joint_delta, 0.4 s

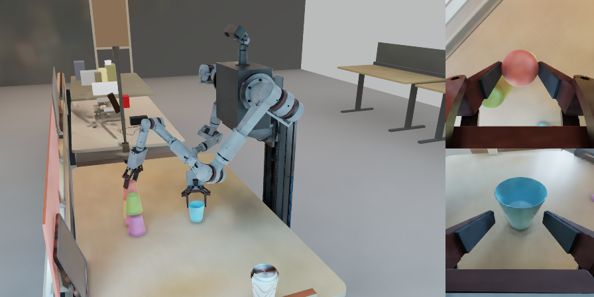R joints 98 -77 -132 -94 52 48 -47, 316 78 57, 21 79 -58, 97 -26 0, 76. L joints -125 -99 148 -89 -19 94 -20, 605 -11 188, 25 -24 -94, -70 -72 0, 57. Torso joints 623. Base. Head 0 50. Camera 807 1665 956, -34 -87 -34, -93 37 0

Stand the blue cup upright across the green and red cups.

R510480487535495484494502 L500500500500500500500459 B500500500 E500499
